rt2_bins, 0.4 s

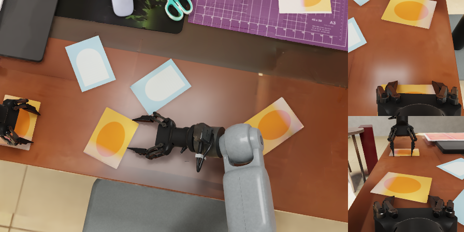R 358 115 7, -2 90 -44, 100 3 1, 76. L 325 372 9, 1 -43 -90, -100 -1 0, 76. Camera 128 -39 1301, 22 4 -97, 19 -98 0

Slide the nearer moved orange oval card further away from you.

0 127 142 128 129 126 123 42 128 134 128 128 128 128 42
